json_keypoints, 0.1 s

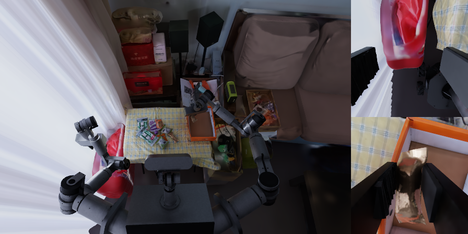R 587 -161 119, 31 5 -95, 20 -98 2, 28. L 354 443 148, 2 0 -100, -2 -100 -1, 72. Camera -88 -15 1307, 48 -2 -88, -4 -100 0
{"right": {"points": [549.2, -167.4, 232.4, 582.0, -137.8, 118.3, 591.9, -185.0, 119.0]}, "left": {"points": [351.5, 442.9, 268.0, 353.6, 397.6, 147.8, 355.1, 489.3, 148.3]}}

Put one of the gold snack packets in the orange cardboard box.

{"right": {"points": [576.8, -207.4, 234.3, 612.5, -183.0, 120.2, 615.8, -226.9, 120.4]}, "left": {"points": [351.3, 442.8, 268.0, 353.4, 397.5, 147.8, 354.9, 489.2, 148.3]}}
